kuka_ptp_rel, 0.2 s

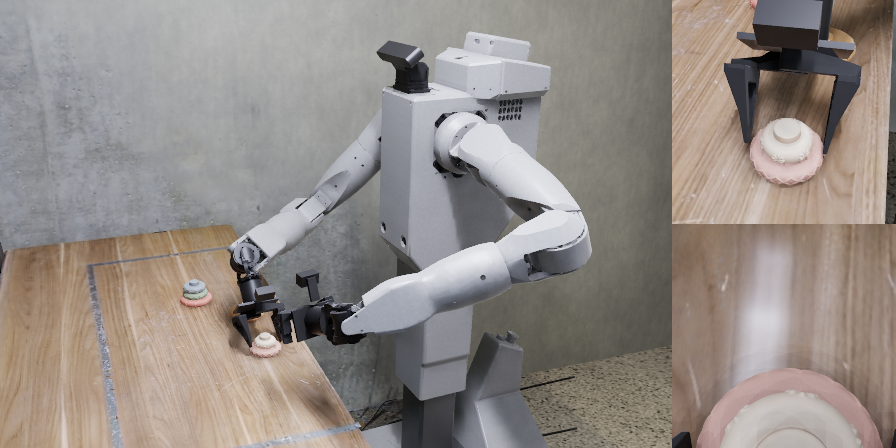R joints -41 -17 56 84 -2 -38 58, 560 165 32, -3 67 -74, 100 4 0, 74. L joints 50 79 -71 -95 63 -10 57, 537 318 157, 20 -92 -34, -98 -21 0, 89. Torso joints -275. Base. Camera 1016 1689 903, -36 -87 -34, -92 39 0

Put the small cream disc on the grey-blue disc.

R: PTP_REL {A1 0.06, A2 0.10, A3 0.10, A4 -0.22, A5 0.00, A6 0.37, A7 0.14}
R: GRIP(33.3)
L: GRIP(89.8)
